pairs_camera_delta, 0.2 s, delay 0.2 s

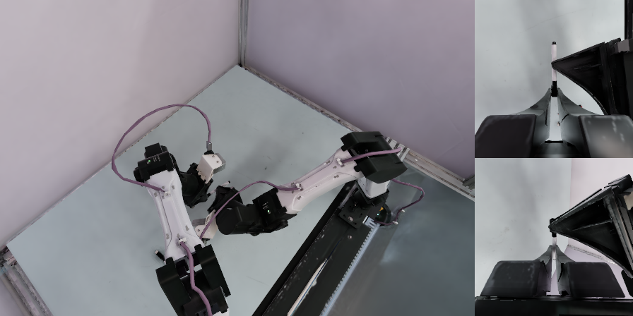R -56 100 774, -69 -24 68, -28 -79 -55, 8. L -99 111 760, 56 15 82, 57 65 -51, 12. Camera 834, 0 -51 -86

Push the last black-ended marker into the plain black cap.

R: position x=+0 y=+0 z=+1 rotation rx=-0.1 ry=-0.2 rz=+0.5 grip=-8 | L: position x=+1 y=-1 z=+1 rotation rx=+0.7 ry=+0.6 rz=-0.3 grip=-12
